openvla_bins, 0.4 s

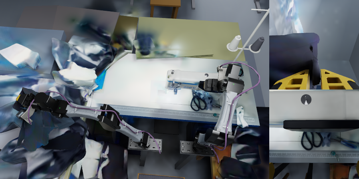R 451 -22 1197, 3 -2 100, 100 6 -3, 93. L -595 53 1119, -97 -19 14, -4 -46 -89, 9. Camera 1369, 0 -48 -88

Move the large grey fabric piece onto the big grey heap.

128 128 128 128 128 128 255 101 153 183 125 137 122 0
